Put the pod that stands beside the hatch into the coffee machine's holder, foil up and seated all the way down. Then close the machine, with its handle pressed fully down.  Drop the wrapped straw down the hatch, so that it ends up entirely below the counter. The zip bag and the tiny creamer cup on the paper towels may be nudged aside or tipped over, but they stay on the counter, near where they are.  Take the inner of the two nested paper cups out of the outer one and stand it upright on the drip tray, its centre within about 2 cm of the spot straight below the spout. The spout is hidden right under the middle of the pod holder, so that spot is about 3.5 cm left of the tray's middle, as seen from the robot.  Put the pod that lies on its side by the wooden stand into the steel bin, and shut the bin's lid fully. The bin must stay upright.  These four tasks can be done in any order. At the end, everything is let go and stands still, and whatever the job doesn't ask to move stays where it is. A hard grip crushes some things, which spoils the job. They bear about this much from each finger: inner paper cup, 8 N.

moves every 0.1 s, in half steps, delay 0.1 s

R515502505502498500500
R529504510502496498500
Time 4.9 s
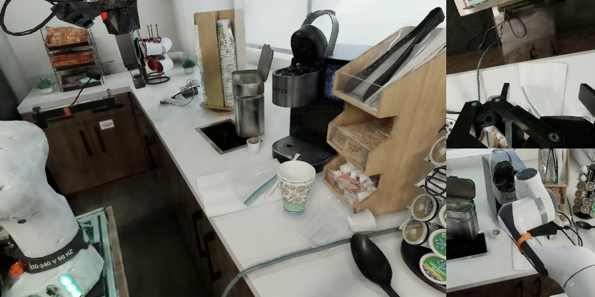C528 R452542394512598487480515597088e347494337

R565508521507488497500
R598512530509484496500
R633518538511478496500
R657520543511474496500
R672520548511472496500
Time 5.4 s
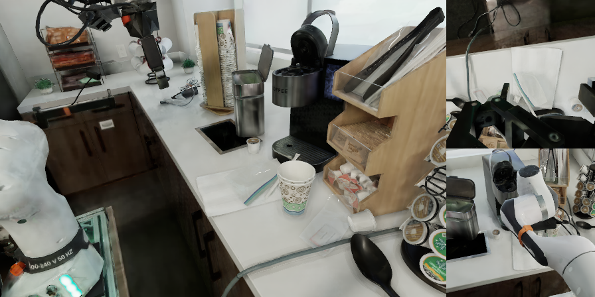C528 R465544399517598495474510596088e354489339

R677518551511470496500
R681516554511470494500
R683514554511470494500
R667512551509472494500
R653510551509474496500
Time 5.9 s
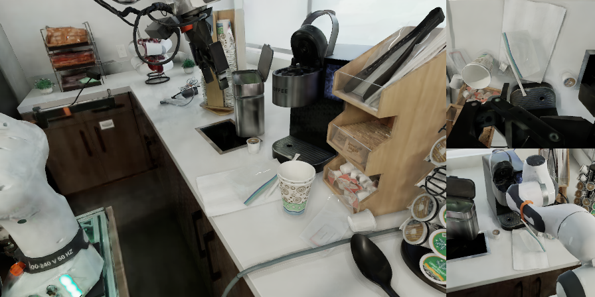C528 R496549408522597507458503591088e375479347

R618504544509480498500
R586500537508484500500
R552492527506490499500
R529488518504492499500
R514486513504494501500
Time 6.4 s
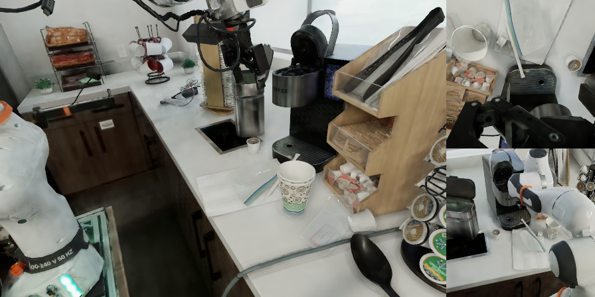C528 R514552413522597512450501586088e392476353

R508486510
R507488507
R505490505
R506492503
R502496502
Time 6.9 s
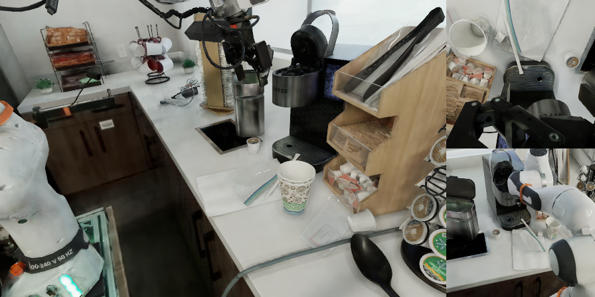C528 R515551414523596513448500585088e393476353

hold
hold
R496500499
hold
hold
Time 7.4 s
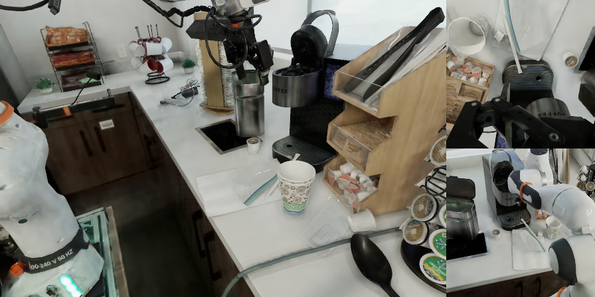C528 R515550415522597514447500585088e394476353

hold
hold
hold
R506516499500498498460
R513530498500496498460
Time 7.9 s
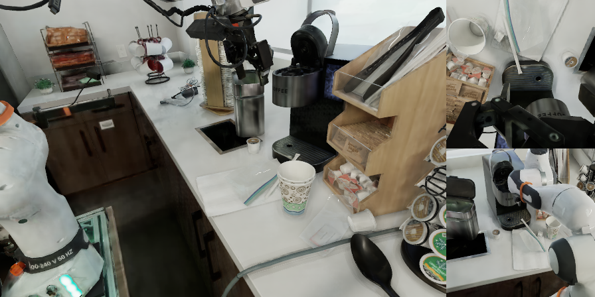C528 R515550415521597514447499585086e394476353

R529568500501490496460
R545602501503486494460
R558638503503480494460
R569662503503476494467
R573672504504474493476
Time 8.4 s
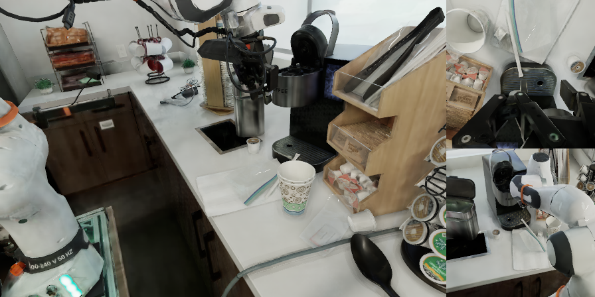C528 R521564414520597516441499580043e401477356

R576674505504474493486
R570658506504476491495
R566642505504478491500
R552604504504484493500
R542570502502488492500
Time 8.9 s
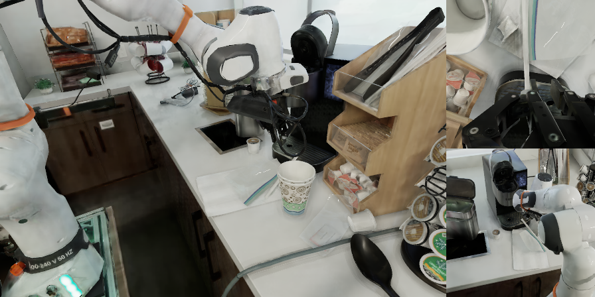C528 R532595415518596521429498570024e420481364

R532532502502494492500
R524508501502498492500
R516496499502500492500
R513492498501500494500
R511494498501500494500
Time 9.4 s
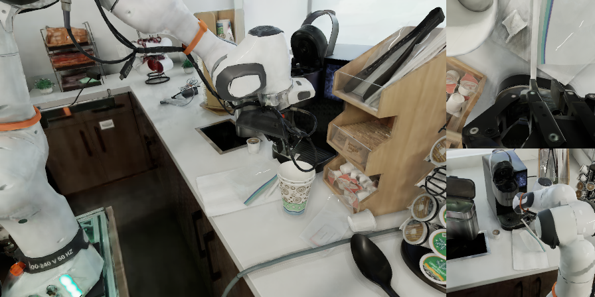C528 R535602415518596522426499567024e427484367

R509496498
R507498497
hold
hold
R496504501
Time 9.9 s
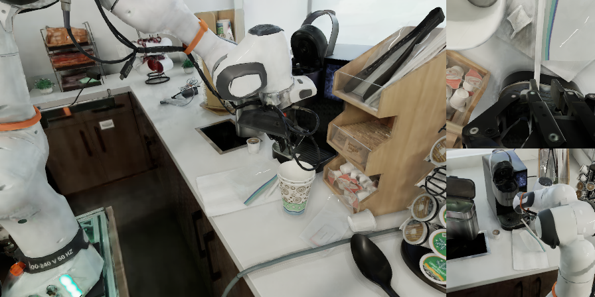C528 R537601415521595523426500567024e427484367

R494504501
R494504499
R496502499
hold
hold
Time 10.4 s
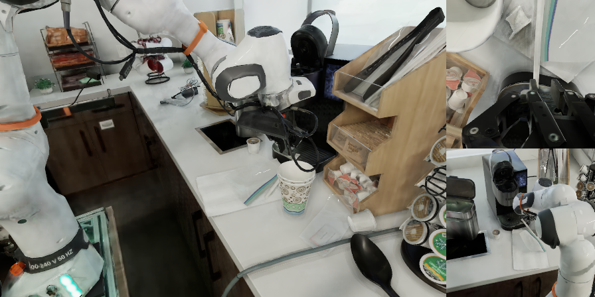C528 R537601415521595523426500567024e427484367

hold
R504516503
R509534508
R517568516
R524598521500498500500
R526598521
R529586520
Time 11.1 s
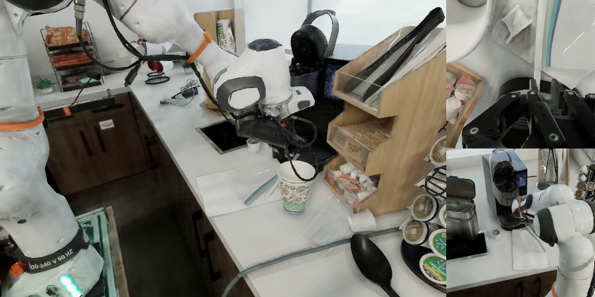C528 R537610417521595523426500567024e431486369

R527552518
R526522515
R520504512
R517496509
R513496507
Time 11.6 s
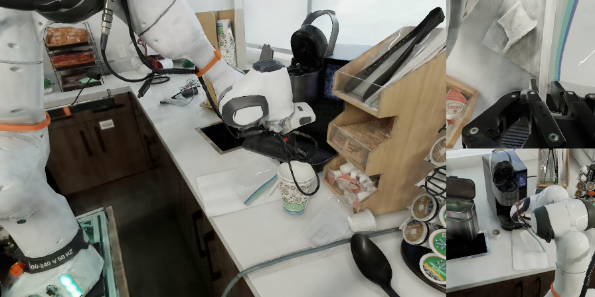C528 R539619418521595523426500567024e437491372

R511498506
R509500506
R505502505
R502504502
hold
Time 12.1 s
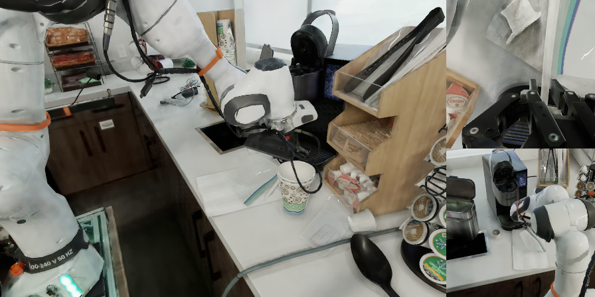C528 R541618419522595523426501567024e438491372

hold
hold
hold
hold
hold
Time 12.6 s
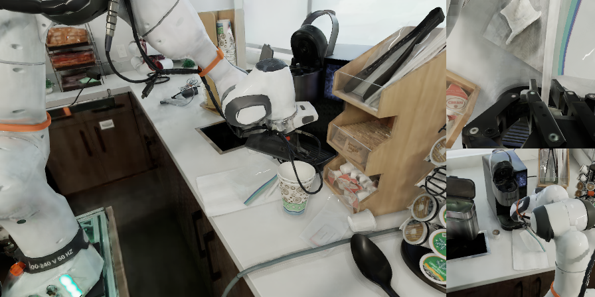C528 R541619419521595523426500567024e439492372

hold
hold
hold
R498498500500500500476
R498498500500500500476
R498498500500500500479
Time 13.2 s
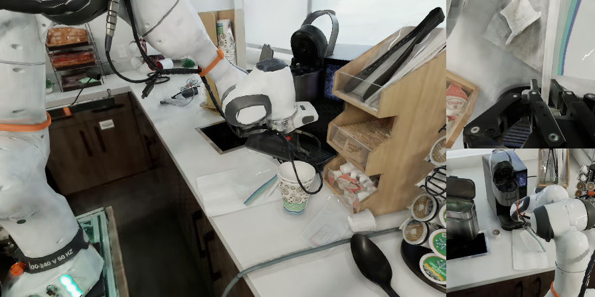C528 R541619419521595523425500567016e438492372

R500498500500500500488
R498498500500500500491
R500498500500500500491
R501482496500500500491
R503468494
R497438493500498500491
R487416491500496498491
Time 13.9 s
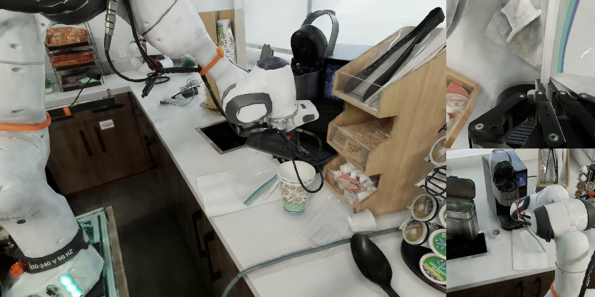C528 R541617419520595524425500567009e437491371

R467392491501492496491
R445378489501488494491
R424382503504484493491
R407390516504480493491
R399422549506474489491
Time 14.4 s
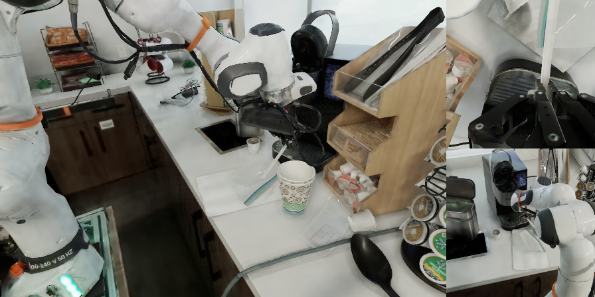C528 R537597421521594528421500562009e426484367

R397448576509470487491
R394476603511464486491
R399492621514462482491
R405498632514462480491
R408500635514462478491
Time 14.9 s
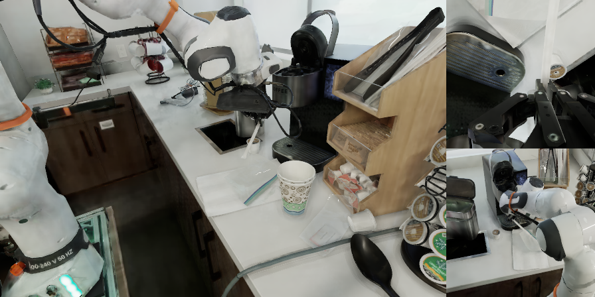C528 R519588440519590540409500542009e414480365

R412498636513462476491
R414496636515462476491
R416496634515462476491
R422500636515462476491
R429508635512462478491
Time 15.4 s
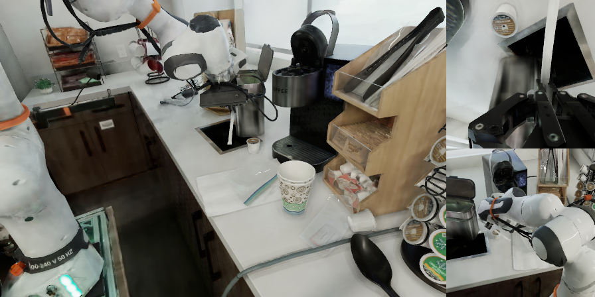C528 R499585469515582555402507516009e411480369

R436512640512464478491
R451536637512466480491
R460558633512470480491
R480598614509480485491
R495630599504488489491
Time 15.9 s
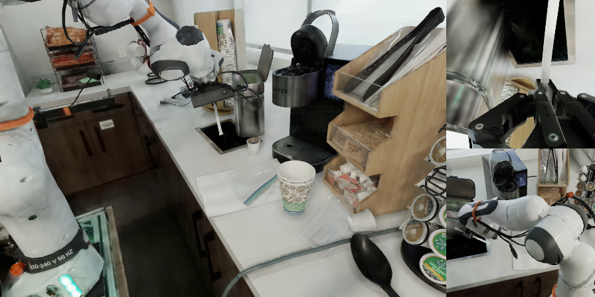C528 R482587494508575566402517492009e415483377

R510646582502496490491
R519652569500498492491
R524624552499502494491
R527596538499504494491
R528558524499504494491
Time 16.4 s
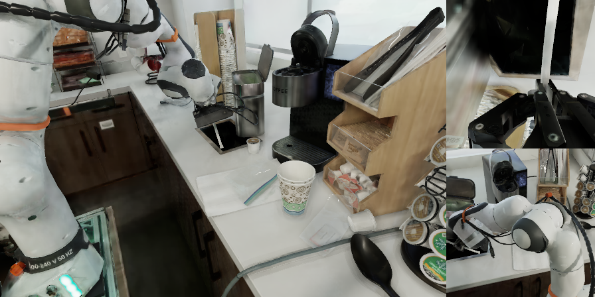C528 R478609507505573568403520485009e429494390

R526532513499506496491
R522518504497506495491
R517512497497506495491
R513514494495506495491
R514516493495506495491
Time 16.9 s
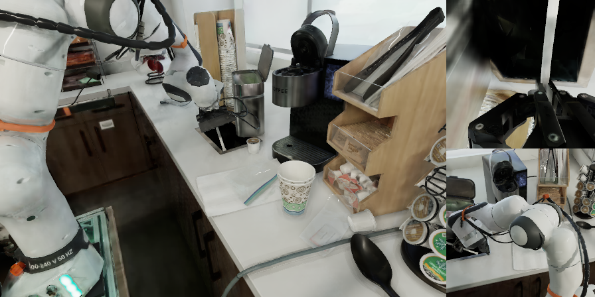C528 R480613510505572569403521485009e434498393

R509516494496504497491
R507514497
R504508499
R504502501
hold
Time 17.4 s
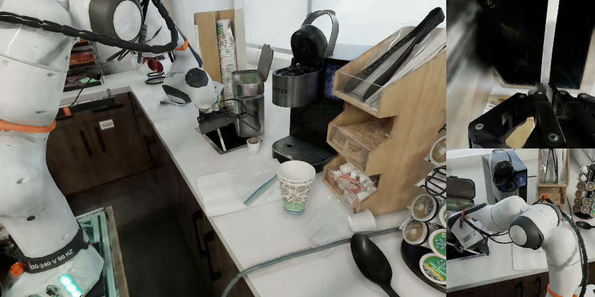C528 R482615509507573568403522487009e435499394

hold
hold
hold
hold
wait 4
R498500498500500500536
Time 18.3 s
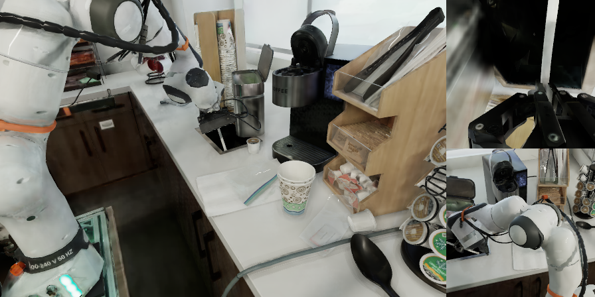C528 R482615509508573568403522487009e435500394

R498498498500500500536
R498498498500500500535
R498498498500500500526
R498498498498500500517
R498498498498500500509
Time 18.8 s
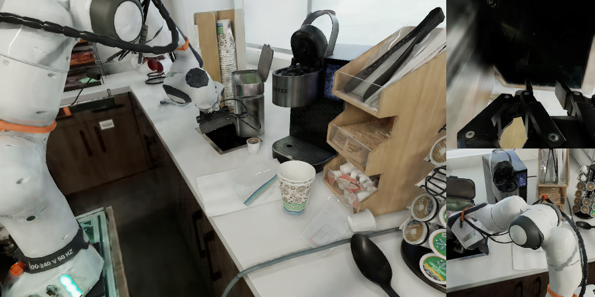C528 R482615509508573568403522487040e435499394

hold
hold
hold
hold
R499500496
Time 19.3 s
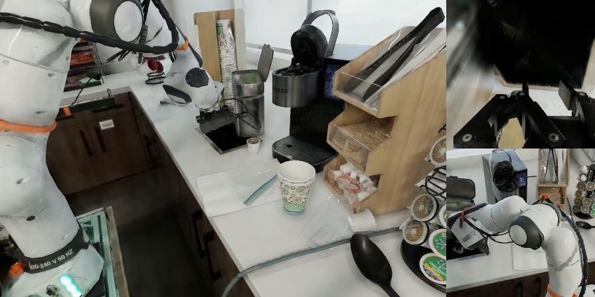C528 R482615509508573568404523487044e435499394

R497500495
R497500495
R499500496
hold
hold
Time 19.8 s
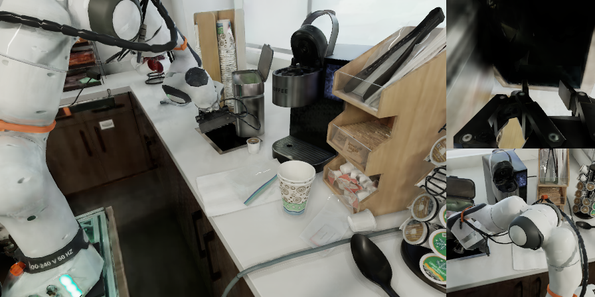C528 R482615509508573567403522487044e434499394

hold
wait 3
R498488489500504502500
R498476477499510504500
R499446445496522507500
R500418418494532509500
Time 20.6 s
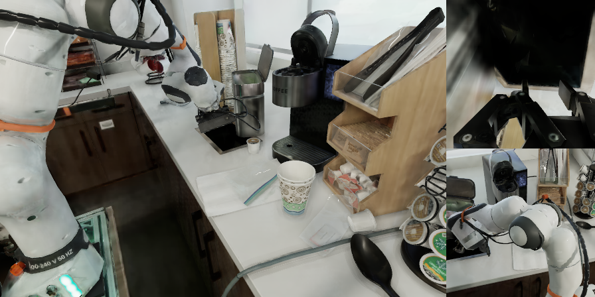C528 R482613507509574567403521490044e432497392

R508402385491544513525
R513396364489550514525
R525422364489554516522
R520454386491548517513
R526482397490548518505
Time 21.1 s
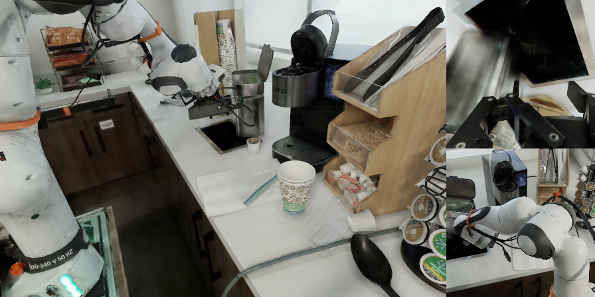C528 R488597489522578559403514518067e419486383

R524500419492542519500
R543512417490546520500
R540514432492540519500
R559518420490548520500
R545516438493538517500
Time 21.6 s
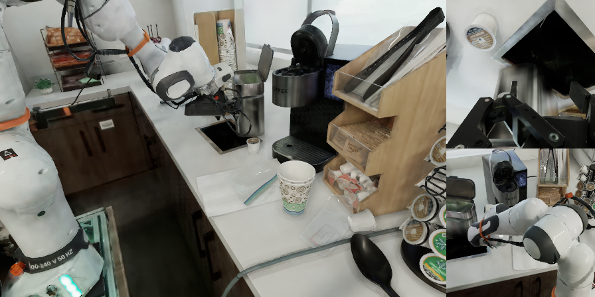C528 R497597473530583546411507546070e414482376

R557516428490544518500
R567518419489552522500
R561514430490546520500
R553510447491536515500
R533504478494520509500
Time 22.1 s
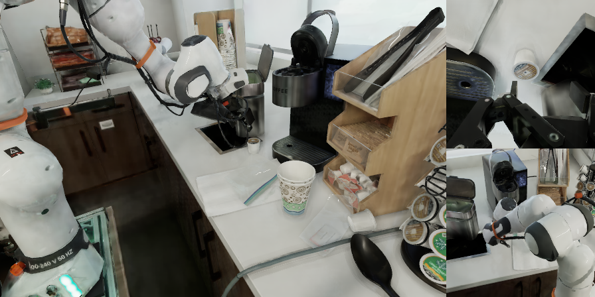C528 R509600457533589532429501571070e416482374

R516502499497508506500
R508502512
R506502513
R506502513
R508502512
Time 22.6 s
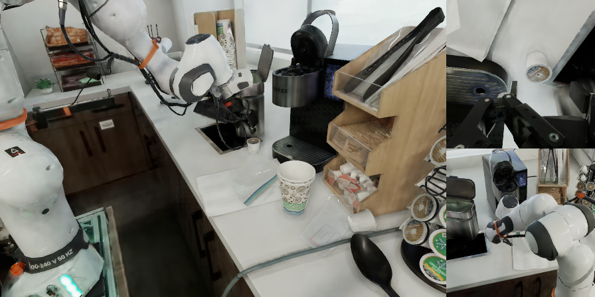C528 R511600454533590529434500575070e416482374

R508502512
R508506510
R507508507
R503510505
R502506502
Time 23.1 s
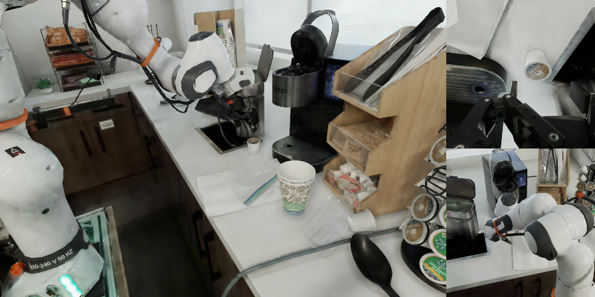C528 R512600455532590528434500575070e417482374

hold
hold
hold
hold
hold
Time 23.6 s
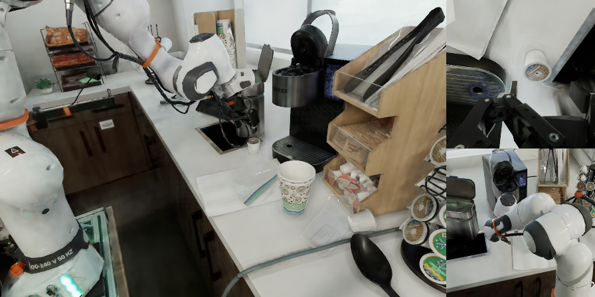C528 R512601456532591528434500575070e417483375

hold
hold
hold
hold
hold
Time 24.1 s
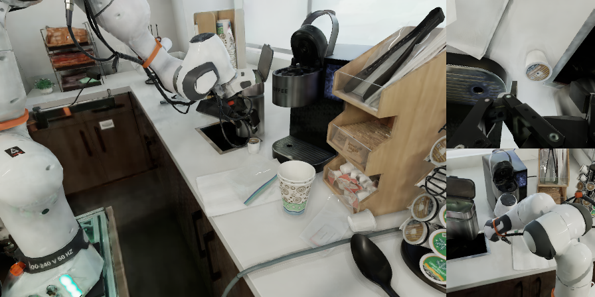C528 R512601455532591528433500575070e418483375

hold
R503514505
R508530510
R521562518500502500500
R535592527
R541596530
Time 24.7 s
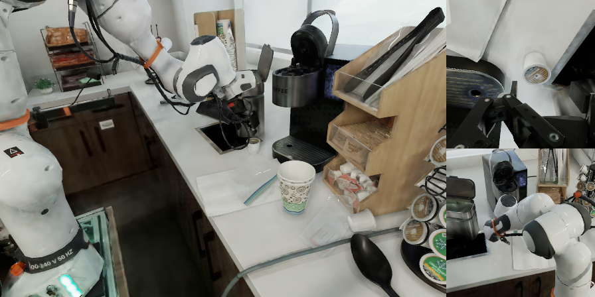C528 R512603456531591528434499575070e419484377

R541590530
R534562525
R527534520
R520516514
R514506511
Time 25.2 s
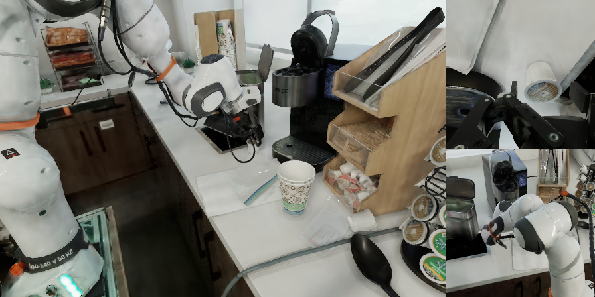C528 R516615459531591527434500575070e426489385

R511506508
R509508506
R507508505
R506508503
R504506503
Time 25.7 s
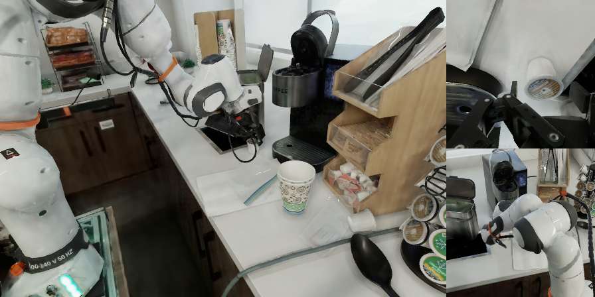C528 R517615460532591528434500575070e427490386

hold
hold
hold
hold
R498498500500500500460
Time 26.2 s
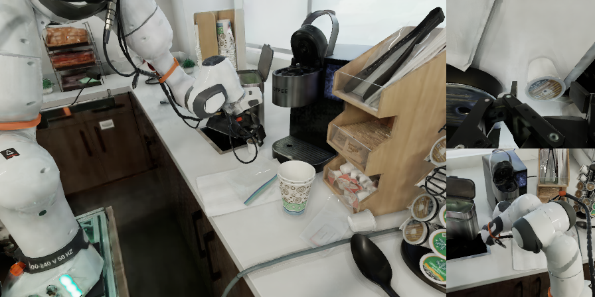C528 R518616460532591528434500575070e427491386

R498500500500500500460
R498500500500500500460
R498500500500500500460
R498500500500500500460
R498500498500500500460
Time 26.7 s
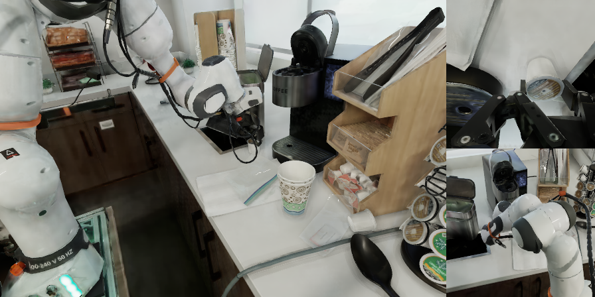C528 R518616460532591528434500575049e427491386

R498500498500500500460
R496482497
R494466497
R489420494
R484380489
R478340475497504504490
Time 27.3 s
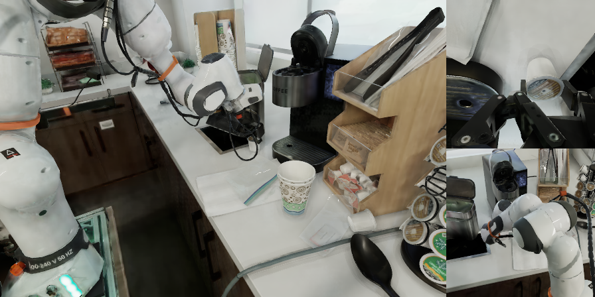C528 R518612461533590529434500575049e425489384

R473314462497506506490
R476304444497510506490
R479306431497514504490
R483312421497516504490
R486320418497518504490
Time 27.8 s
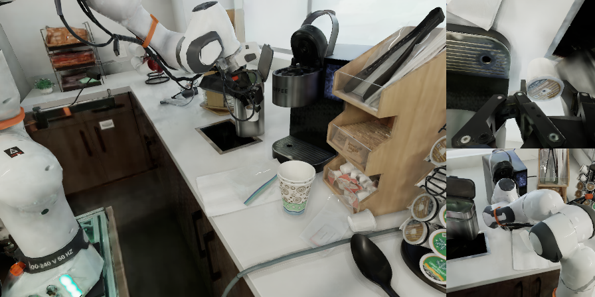C528 R517579457534590529435500576049e413480369

R491330421497518504490
R495340424495518503490
R511360433495516503490
R526378442493516503490
R561412459493514503490
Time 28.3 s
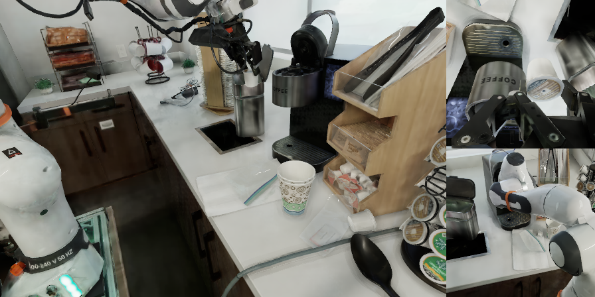C528 R517548446535590528441498581049e403477355

R589440473493512503490
R618472489493508503490
R638494505493504503490
R633512520493502503490
R621520528491502504490
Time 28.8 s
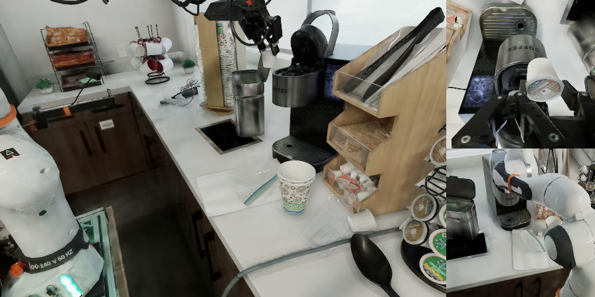C528 R532537443537589526445498583049e408478359

R596522531493502505490
R578516528493502503490
R552508516493502503490
R532502504495502503490
R517496497
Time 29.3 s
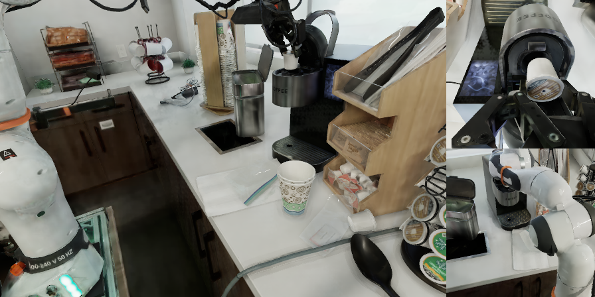C528 R547541448537590525445500584049e420482371

R508494491
R504496489
R504498489
R506500491
R505502495
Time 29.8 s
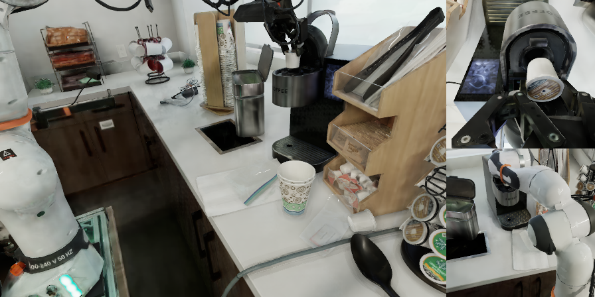C528 R548540448536590524445500584049e421483372

R504502499
hold
hold
hold
hold
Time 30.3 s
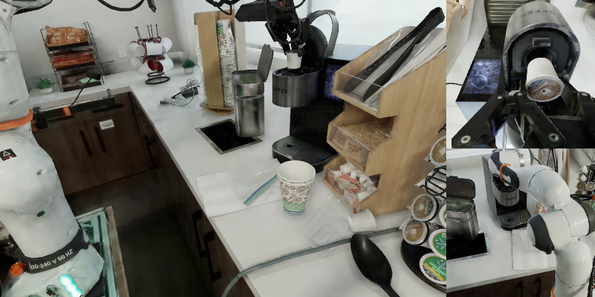C528 R548540448535591523446500584049e422483373

hold
R498506500
R498514502
R498520502
R498524502
R496528499
R496528499
R498532500
R500532500
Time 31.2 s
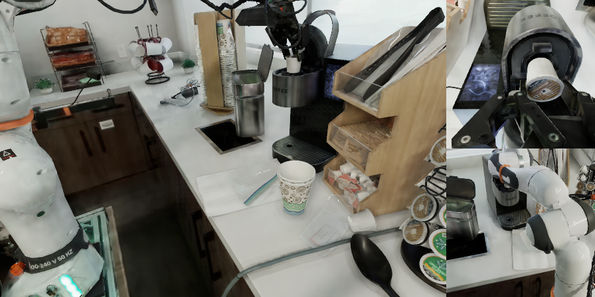C528 R548544448534591522446500584049e423484374

R500528502
R500526502
R500524502
R498524502
R498524502
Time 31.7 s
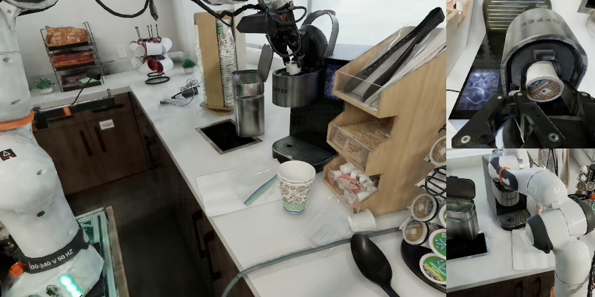C528 R548548448534592522446500584049e423484374

R498524502
R498518502
R498512502
R497506504
R497504504
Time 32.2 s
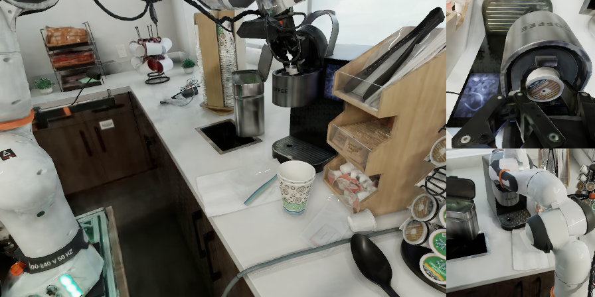C528 R548551448534592522446500584049e423484374

R496504501
R494502501
R494498499
R493494496
R493494496
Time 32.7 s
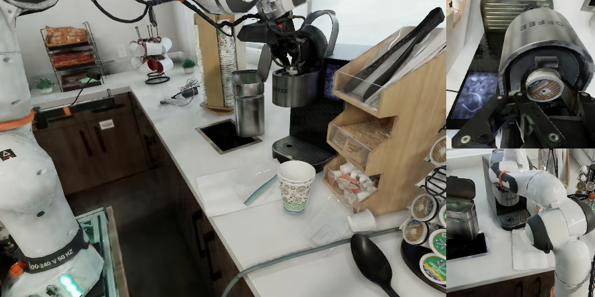C528 R549552448536591523446500584049e423484374

R494494497
R496498497
hold
hold
hold
